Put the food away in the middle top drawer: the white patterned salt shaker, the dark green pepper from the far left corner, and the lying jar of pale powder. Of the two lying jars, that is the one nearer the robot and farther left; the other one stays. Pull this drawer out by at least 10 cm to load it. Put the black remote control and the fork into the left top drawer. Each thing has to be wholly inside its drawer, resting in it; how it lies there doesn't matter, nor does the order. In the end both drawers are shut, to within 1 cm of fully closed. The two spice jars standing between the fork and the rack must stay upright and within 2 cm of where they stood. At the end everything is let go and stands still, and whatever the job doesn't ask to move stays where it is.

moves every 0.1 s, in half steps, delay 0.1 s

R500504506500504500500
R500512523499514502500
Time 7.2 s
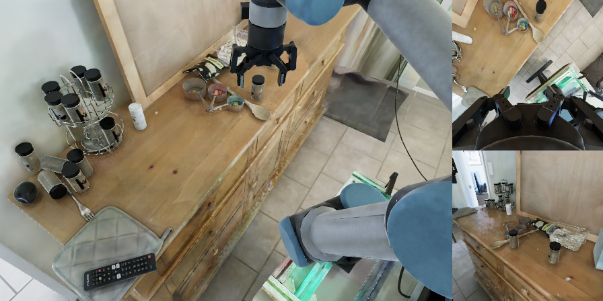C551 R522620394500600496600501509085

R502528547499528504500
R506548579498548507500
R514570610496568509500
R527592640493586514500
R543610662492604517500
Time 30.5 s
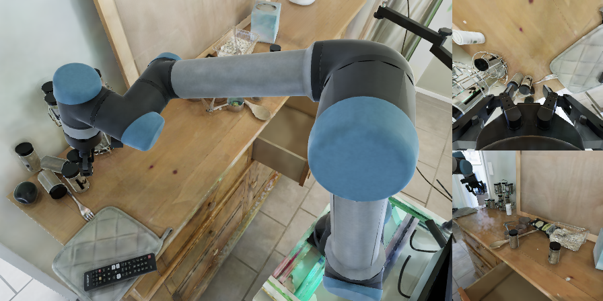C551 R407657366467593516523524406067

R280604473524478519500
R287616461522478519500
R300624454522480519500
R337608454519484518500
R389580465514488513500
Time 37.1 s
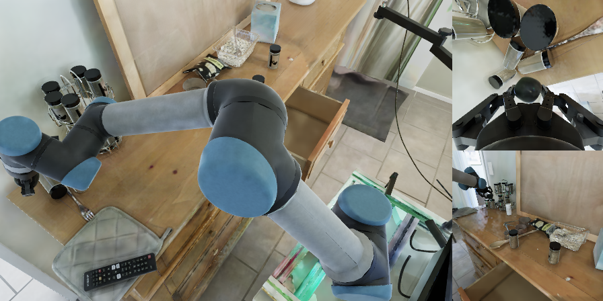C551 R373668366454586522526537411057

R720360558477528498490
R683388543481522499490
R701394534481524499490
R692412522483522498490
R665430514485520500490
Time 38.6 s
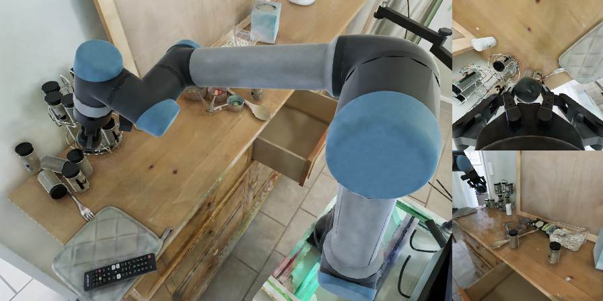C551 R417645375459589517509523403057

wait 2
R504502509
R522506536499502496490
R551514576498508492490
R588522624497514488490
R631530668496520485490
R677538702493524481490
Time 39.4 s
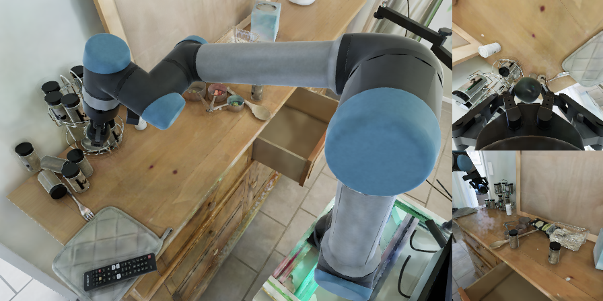C551 R424647385463591518506522403057

R651532663494520485490
R685538675492524484490
R721544678489528482490
R682536640490522484490
R725544646487526483490
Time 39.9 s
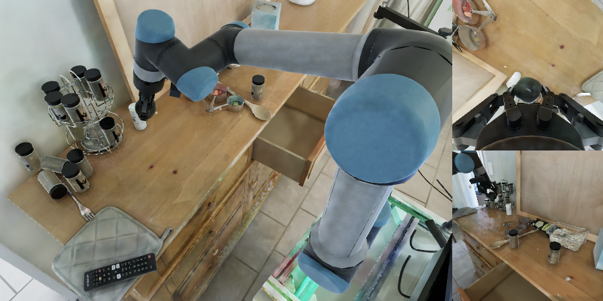C551 R452652413473595518495518402057

R760552640483530484490
R714542607484526488490
R750550600480530489490
R774556581477534490490
R720544558481526492490
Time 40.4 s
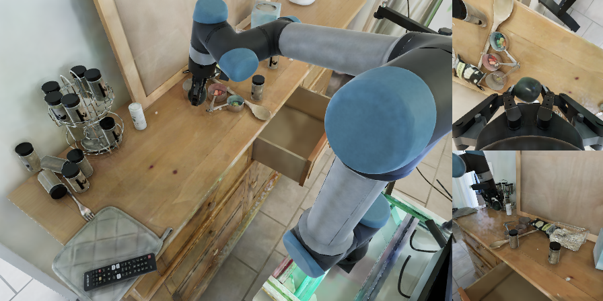C551 R487659431483598513481510402057

R745552541480530493490
R753556520476532496490
R701544509481526499490
R711550492480530501490
R708552474478530504490
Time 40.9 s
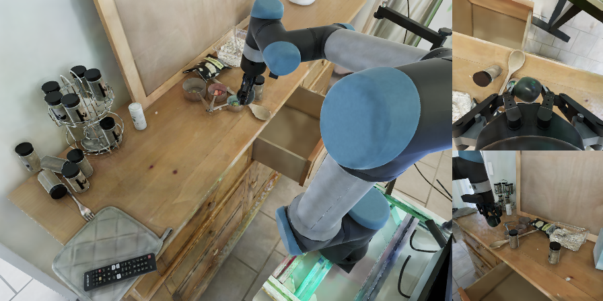C551 R522667437487599505466500406057

R711556459477534506490
R701556445477534508490
R676552439480532509490
R645546439484528510490
R612538446488522509490
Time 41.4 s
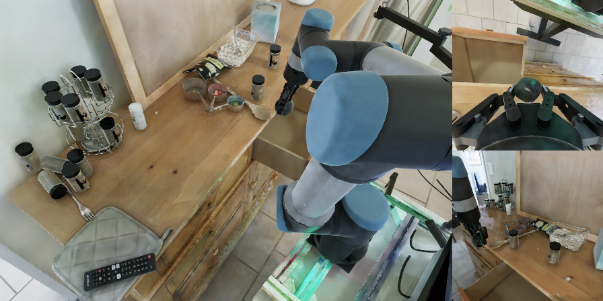C551 R552674430484599496451489414057

R578528459491516506490
R549520473493510506490
R526512483497506503490
R512506491
R505504495
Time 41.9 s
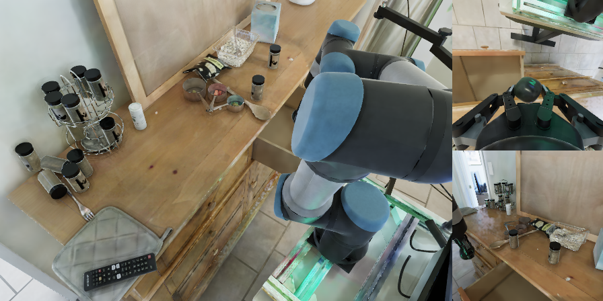C551 R561678425480598494446484418057

hold
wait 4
R502504508
R506520523
R510544545
R515572573501498498490
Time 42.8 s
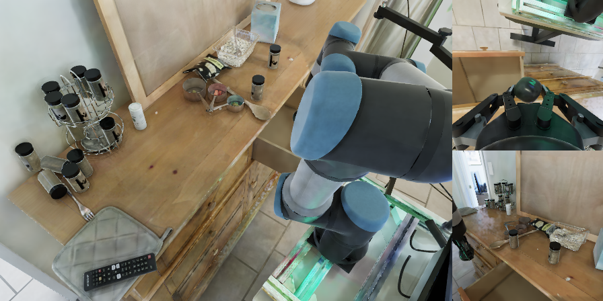C551 R562680426480598494445484418057

R519604594503496497490
R521636610505496497490
R518666617507496496490
R516690616507496496490
R512708607507496496490
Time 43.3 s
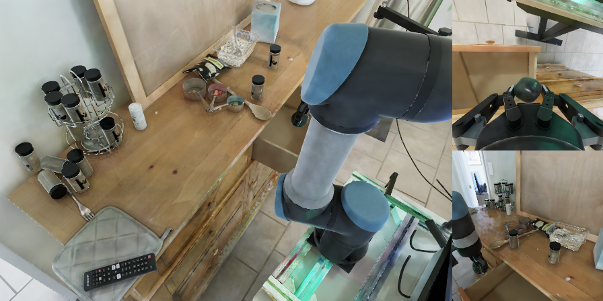C551 R565698441482598496446486417057

R507718589507496496490
R500718570505496497490
R497708550505496497490
R492688533505496497490
R491658521505496497490
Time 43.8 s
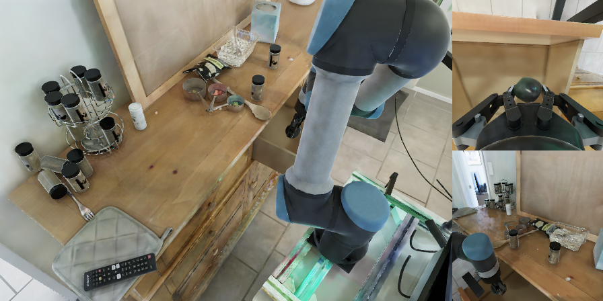C551 R566730453483599498448490415057

R492618510
R493576506
R494544502
R496524501
R498512501
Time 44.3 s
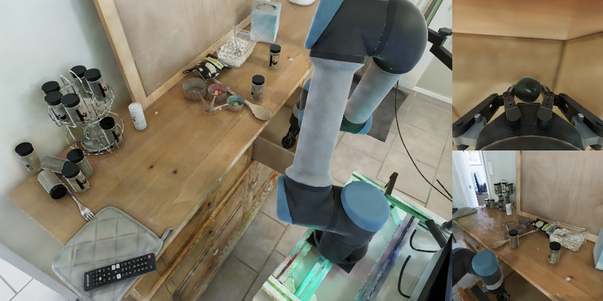C551 R565744454484599500449492414057

R498508501
R498504501
hold
hold
hold
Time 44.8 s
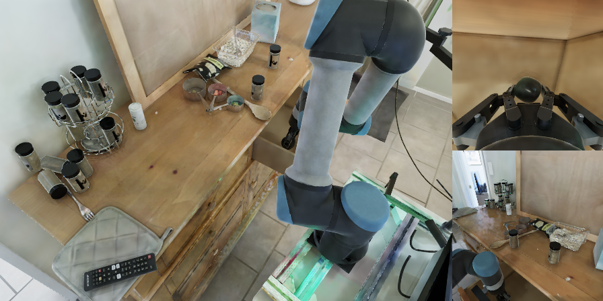C551 R565745454484599500449492414057

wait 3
R497510503
R495518503
R491526506
R489530507
R489530507
R489530507
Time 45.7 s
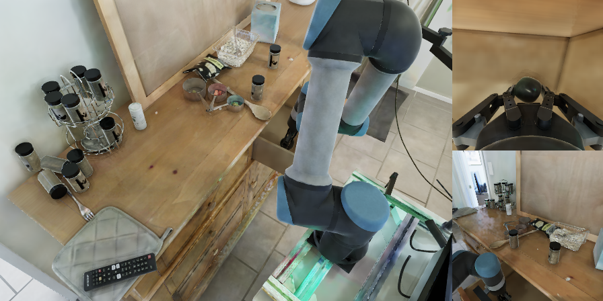C551 R564748455485599500449492414057

R491526504
R495518503
R496512501
R498506501500500500515
R500504500500500500515
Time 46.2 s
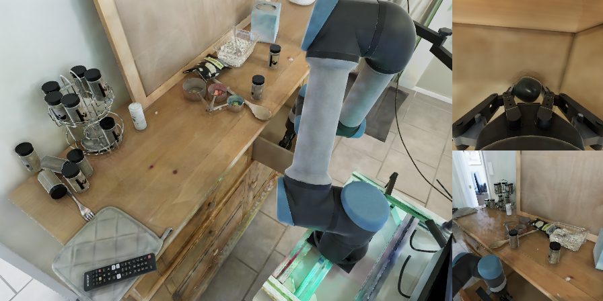C551 R563751455485599500449492414057

R500502500500500500515
R500500500500500500515
R500500500500500500515
hold
hold
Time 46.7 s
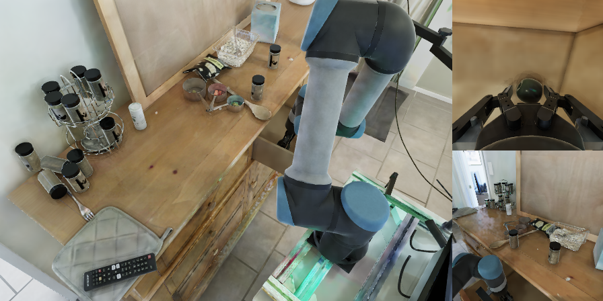C551 R563751456485599500449492414071

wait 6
R503488497
R507478494
R510466491
R514460490
R514460490
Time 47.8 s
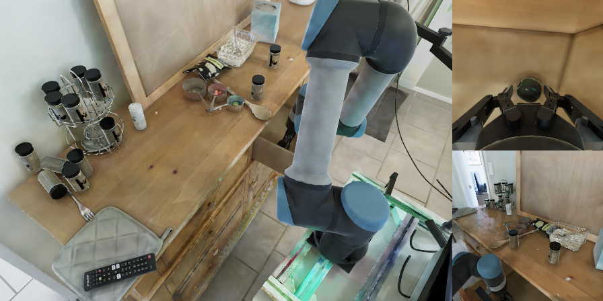C551 R564748455485599500449492414071

R513470493
R509480494
R505488497
R505494497
R503496497
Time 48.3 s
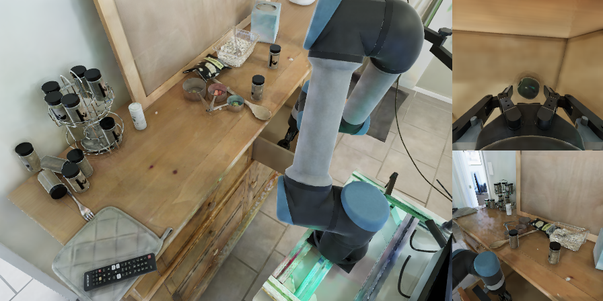C551 R565745454485599500449492414071

R503496497
R503498497
hold
hold
hold
hold
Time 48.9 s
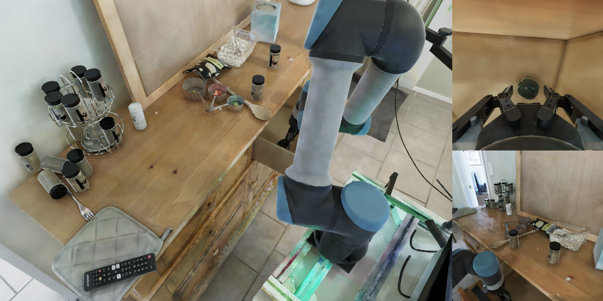C551 R565745454485599500449492414071

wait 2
R498496501
R499486498496502501500
R500468494494504502500
R501446489490506503500
R502422483486508502500
R500400475482508503500
R499380465480510503500
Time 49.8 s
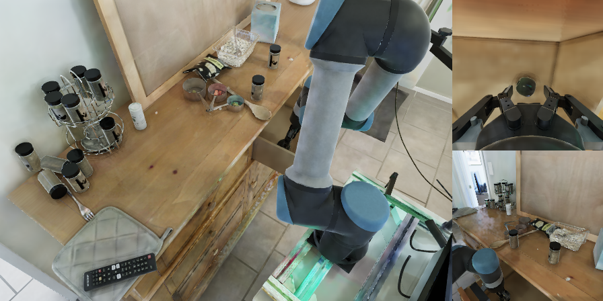C551 R565738452484599495447487416071

R498364455478510502500
R497352443476512502500
R494342429474512503500
R491338418474514503500
R488338408474514503500
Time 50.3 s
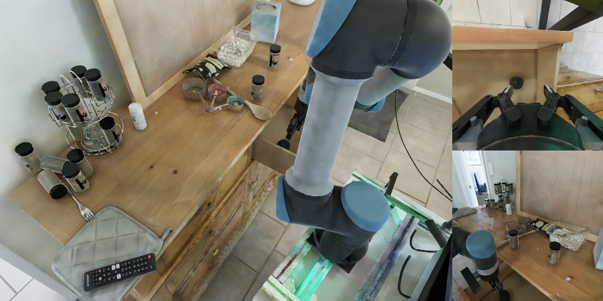C551 R565719445482597485443477421071

R487342402475512500500
R486350398475512500500
R484364401478510502500
R484382409482508501500
R486404423485508500500
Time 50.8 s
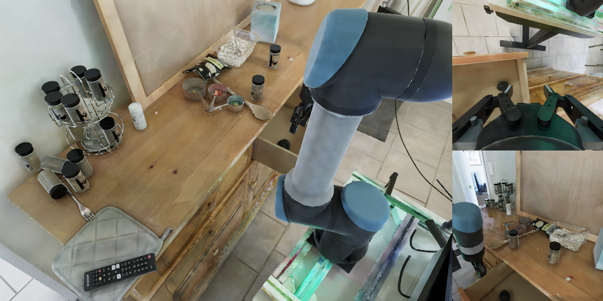C551 R563696430480594473439467428071

R491430442490506501500
R495454464494504500500
R497472482
R500484492
R499492498
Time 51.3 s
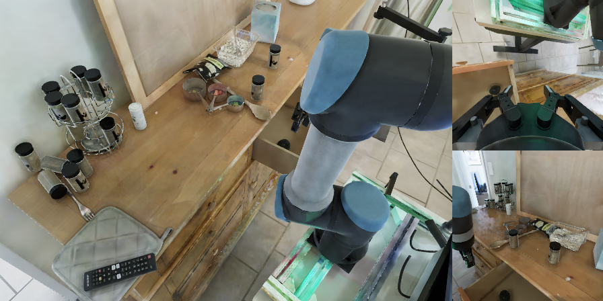C551 R561686421479593469437462432071

R501494502
R501496504
R501498504
hold
hold
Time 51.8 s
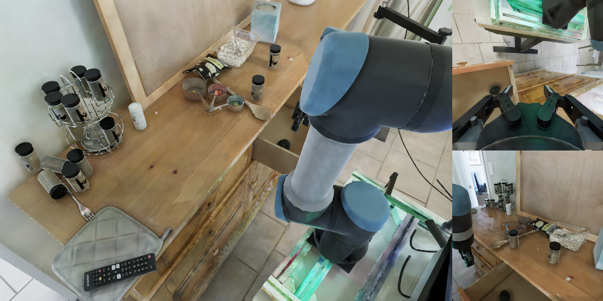C551 R561686421479593469437462432071

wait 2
R497500503
R486494510499498496500
R468484521499498490500
R445472535500496484500
R415460547502494477500
R383448558504492470500
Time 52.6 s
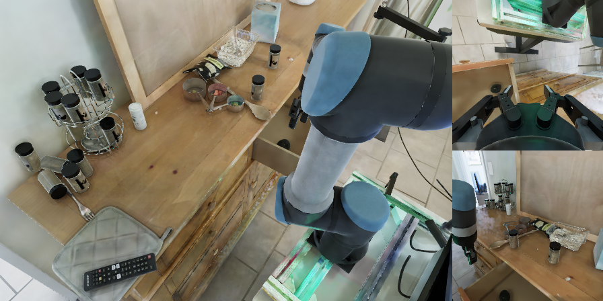C551 R557683425483594469436466431071

R347438563509492464500
R309430561515490463500
R271422550521490461500
R312440533517492471500
R287434515521494472500
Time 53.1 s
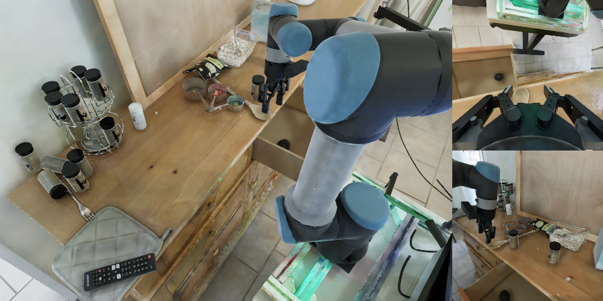C551 R532673434503597475434483427071

R258430493526494474500
R302444488522496482500
R267438464528496482500
R239432434533496485500
R288446440528496488500
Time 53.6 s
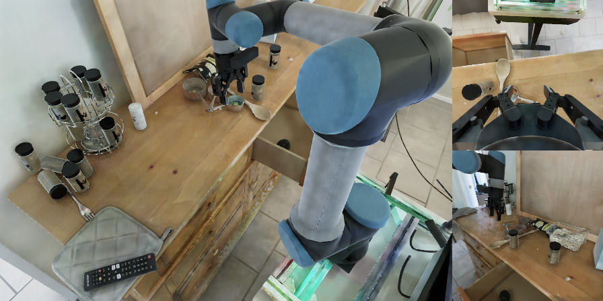C551 R503664434513598486434498425071

R261440410531496492500
R246436377534496497500
R298450394527496499500
R284444363530496503500
R284444338531498506500
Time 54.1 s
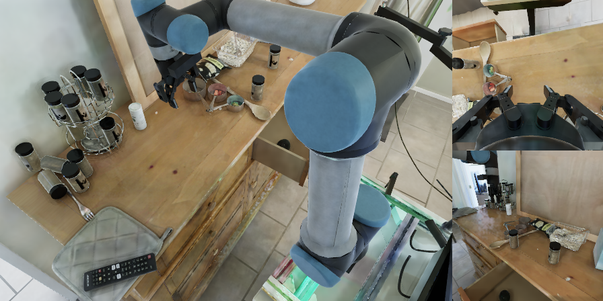C551 R468655421517598503436514424071

R332456364524498504500
R331454346525498508500
R341456337521498509500
R350458333521498511500
R372464343518498512500
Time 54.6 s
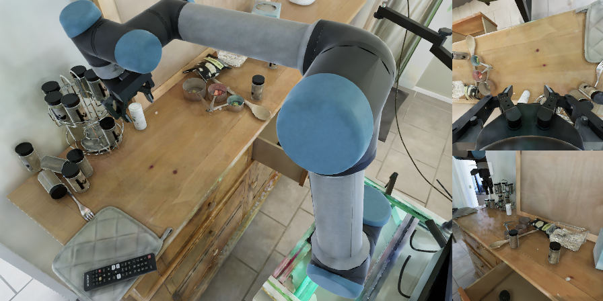C551 R438646397513598518436522427071

R403474375513498509500
R438484415508498506500
R465492447
R482498472
R492502484
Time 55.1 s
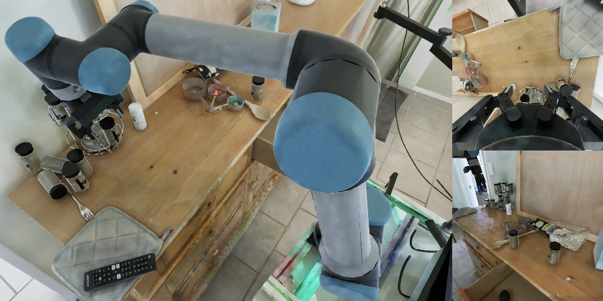C551 R427643383509597523435523427071

R496504491
R498504494
hold
hold
hold
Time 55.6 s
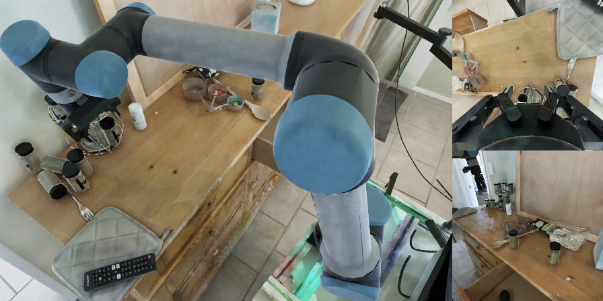C551 R426643381509597523436524427071

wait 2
R486506502502500499500
R445522496506498498500
R386548484512496497500
R323584466518494497500
R278620443524492496500
R316604447520492497500
